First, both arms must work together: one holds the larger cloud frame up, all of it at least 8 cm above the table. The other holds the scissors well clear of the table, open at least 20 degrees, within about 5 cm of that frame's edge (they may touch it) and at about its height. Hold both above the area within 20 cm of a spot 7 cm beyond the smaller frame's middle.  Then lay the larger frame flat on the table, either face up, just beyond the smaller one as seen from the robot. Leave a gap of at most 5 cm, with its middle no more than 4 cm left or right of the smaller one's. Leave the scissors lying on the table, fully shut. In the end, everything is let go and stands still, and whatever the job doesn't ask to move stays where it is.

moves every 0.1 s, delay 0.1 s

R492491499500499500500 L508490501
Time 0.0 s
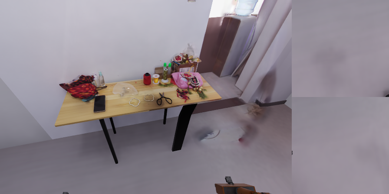C542 R613738313502590543600498499084e617652200 L391746295502591541600499497084e385647187 E500540

R486483497499498500500 L519482499499498500500
R477473495499496500500 L529472499498496500500
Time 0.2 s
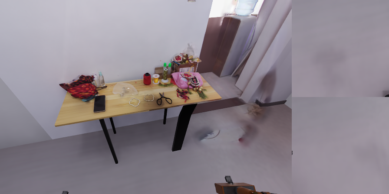C542 R610734313501590543600498501084e616652200 L394741296502591542600498499084e388647186 E500540

R471466494499495500500 L535464500498496500500e511499497
R468462495499494500500 L538460501499496500500e506499499
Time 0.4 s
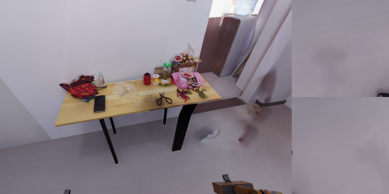C542 R603727312500591542600498506084e614652199 L402733296501591540600498503084e390647186 E500540

R467462495499494500500 L538460500499497500500
R467462495498494500500 L538460500499497500500
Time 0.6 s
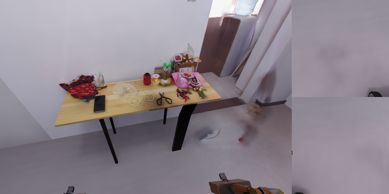C542 R595718311498591541599498510084e611652198 L408724296499592540600499505084e394647186 E500540

R467462496499494500500 L538460501499496500500e513503510
R467462495499494500500 L539459502499496499500e507505515
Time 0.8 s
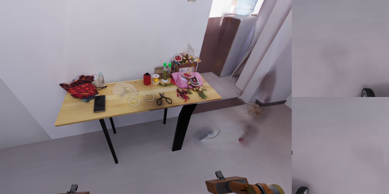C542 R588710310496591540599498515084e608653199 L417715296498592539600499508084e397648187 E500540

R467463495498494500500 L536460502499497500500
R467463496499495500500 L537459502499496500500
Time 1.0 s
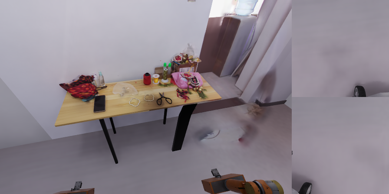C542 R580702309494592538598498520084e605653202 L424707297497592539599499510084e401649190 E500540

R467462496499495500500 L538459502498496500500e519507526
R466462495499494500500 L538459502498496500500e514508532
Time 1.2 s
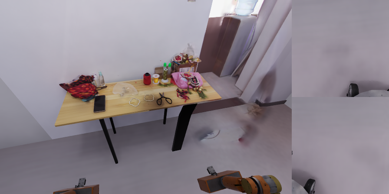C542 R573693308492592538597498524084e601654205 L432698297496593537599499514084e406650195 E500540

R466462496499494500500e489503526 L537458503499496501500
R466462496499494500500e490503531 L537458503499496500500
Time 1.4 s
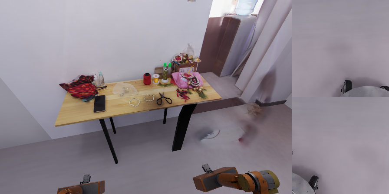C542 R565685307490593536596499529084e598654210 L440689298494593536599500517084e412651201 E500540

R467462496499494500500 L538458503499496499500e527502537
R468462496499494500500 L538458503499496500500e523502543
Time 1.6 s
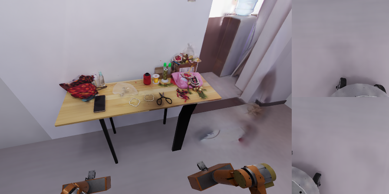C542 R558676306489593535594498534084e594654216 L448680298493593535598499520084e418651208 E500540

R466462496499494500500 L538456505500497500500
R466462497499495500500e482496543 L538457503500496500500
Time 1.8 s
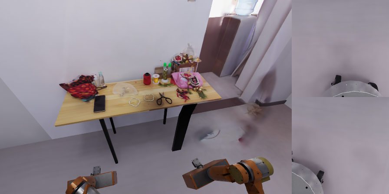C542 R550668305487593534592499538084e588654224 L455671299493594535597499523084e424651217 E500540

R467464497499495500500e485495546 L536459503500496500500e519494559
R474469499499495500500 L530465503500497500500e515492554
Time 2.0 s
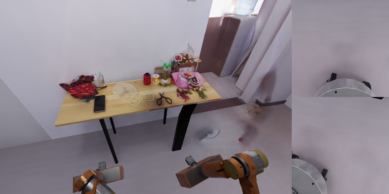C542 R543660304486593533591499542084e584653232 L463662299492594534596499526084e428650228 E500540

R479474499499496500500 L525470503499498500500
R485482499e492494526 L518477502
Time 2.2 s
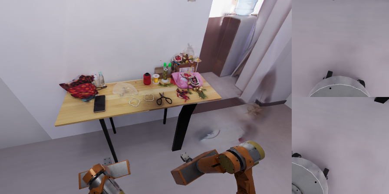C542 R538654304485594532589499545084e581651238 L468656300491594533596500528084e432648237 E500540

R490488499500498500500e500496522 L513485501e507493525
R496495500 L507493500e502496516
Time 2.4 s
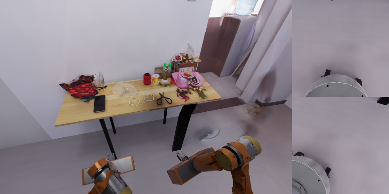C542 R535651304484594532588499547084e579650242 L471652300491594533596499528084e434647242 E500540

L502497500
R502502500 L501499499
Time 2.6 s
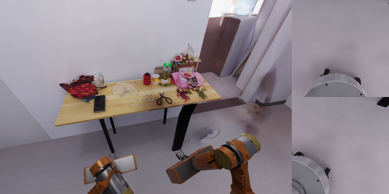C542 R535650304484593532588499548084e579650244 L472652300492594533596499528084e434646244 E500540

R502502500 L501500498
L501500498
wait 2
B505500500
B510500500
B515500500
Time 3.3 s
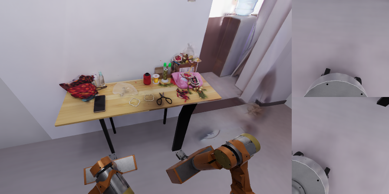C542 R535651304484594532588499547084e580650244 L472652300491594533596499528084e434646245 E500540

B518500500
B519500500
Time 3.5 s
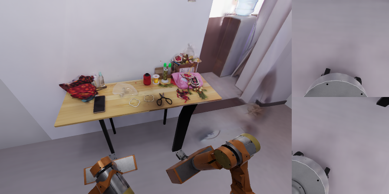C542 R535651304484594532588499547084e580650244 L472652300491594533596499528084e434646244 E500540

B519500499
B519500500
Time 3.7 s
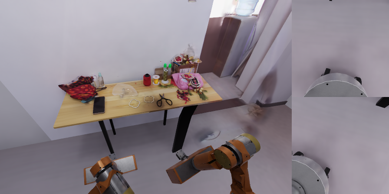C542 R535651304484594532588499547084e580650244 L472652300491594533596499528084e434646244 E500540

B519499500
B519499500
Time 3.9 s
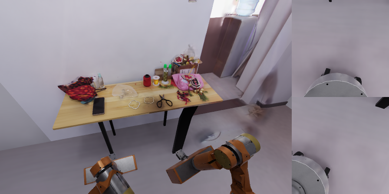C542 R535651304484594532588499547084e580650244 L472652300491594533596499528084e434646244 E500540

B519499500
B519499500
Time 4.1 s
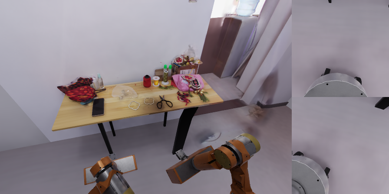C542 R535651304484594532588499547084e580650244 L472652300491594533596499528084e434646244 E500540

B519499500
B519499500
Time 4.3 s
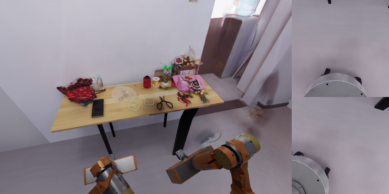C542 R535651304484594532588499547084e580650244 L472652300491594533596499528084e434646244 E500540

B520499500
B520499500
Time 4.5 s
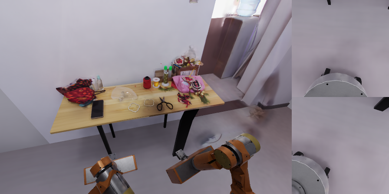C542 R535651304484594532588499547084e580650244 L472652300491594533596499528084e434646244 E500540

B520499500
B519498500
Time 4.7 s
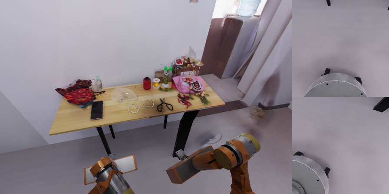C542 R535651304484594532588499547084e580650244 L472652300491594533596499528084e434646244 E500540

B519498500
B519498500
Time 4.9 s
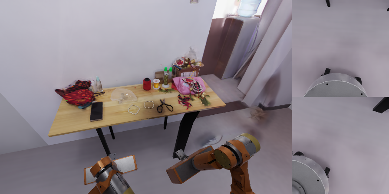C542 R535651304484594532588499547084e580650244 L472652300491594533596499528084e434646244 E500540

B519498500
B519499500
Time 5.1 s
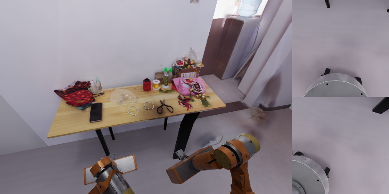C542 R535651304484594532588499547084e580650244 L472652300491594533596499528084e434646244 E500540

B519499500
B519499500
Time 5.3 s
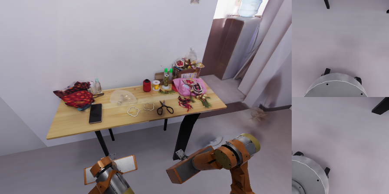C542 R535651304484594532588499547084e580650244 L472652300491594533596499528084e434646244 E500540

B519498500
B519498500
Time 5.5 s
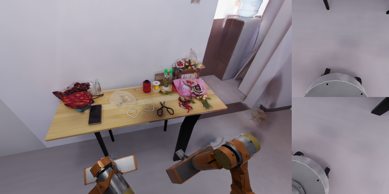C542 R535651304484594532588499547084e580650244 L472652300491594533596499528084e434646244 E500540

B519498500
B519498500
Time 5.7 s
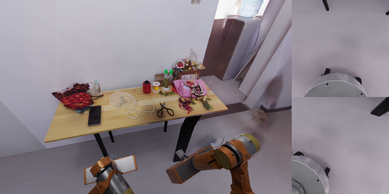C542 R535651304484594532588499547084e580650244 L472652300491594533596499528084e434646244 E500540

B519499500
B519499500
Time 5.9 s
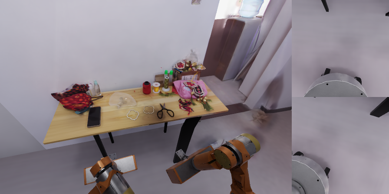C542 R535651304484594532588499547084e580650244 L472652300491594533596499528084e434646244 E500540

B519499500
B519498500
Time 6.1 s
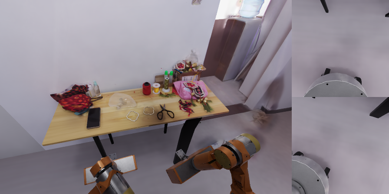C542 R535651304484594532588499547084e580650244 L472652300491594533596499528084e434646244 E500540

B520498500
B520498500
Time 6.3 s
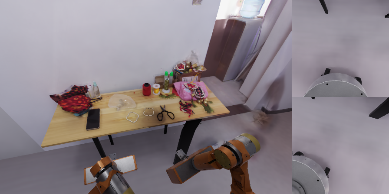C542 R535651304484594532588499547084e580650244 L472652300491594533596499528084e434646244 E500540

B520498500
B519499500
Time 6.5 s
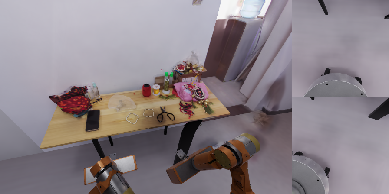C542 R535651304484594532588499547084e580650244 L472652300491594533596499528084e434646244 E500540

B519499500
B519499500
